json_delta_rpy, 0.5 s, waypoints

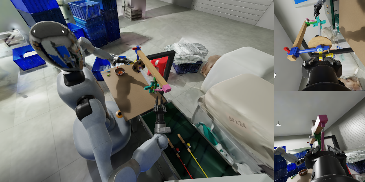R 452 -245 668, 47 80 37, 88 -40 -26, 28. L 525 308 611, 53 -83 13, 21 -2 -98, 14. Camera 75 -585 1304, 32 57 -76, 87 -49 0

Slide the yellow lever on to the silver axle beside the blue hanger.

{"right": {"position": {"x": 0.0, "y": 0.1, "z": -0.1}, "rotation": {"roll": 0.1, "pitch": 0.0, "yaw": 0.0}}, "left": {"position": {"x": -1.8, "y": -9.5, "z": 0.7}, "rotation": {"roll": -0.2, "pitch": 0.0, "yaw": 0.0}, "grip": 0.00}}
